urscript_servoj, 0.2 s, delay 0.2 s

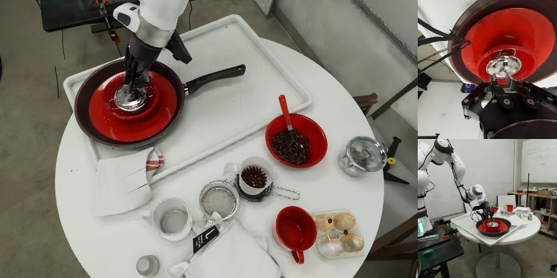R joints 45 43 -43 -132 -16 163 110, 512 -93 94, 4 -53 -85, 99 12 -3, 31. Camera 1028 -34 688, -43 15 -89, 31 95 1
servoj([0.7877, 0.7540, -0.7473, -2.3120, -0.2878, 2.8527, 1.9162])
rq_move(164)

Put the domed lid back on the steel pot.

servoj([0.7575, 0.7871, -0.7225, -2.2875, -0.2776, 2.8871, 1.9245])
rq_move(162)
